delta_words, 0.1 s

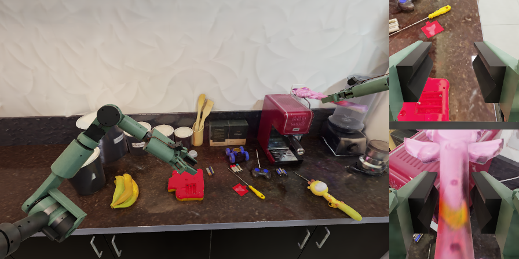R 562 312 737, -48 58 65, 81 1 59, 28. L -13 478 510, 74 67 0, 0 0 -100, 35. Base. Camera 690, -1 53 85, 100 1 0

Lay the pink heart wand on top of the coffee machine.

R right 0 close 28 L right 0 close 1 B508506499
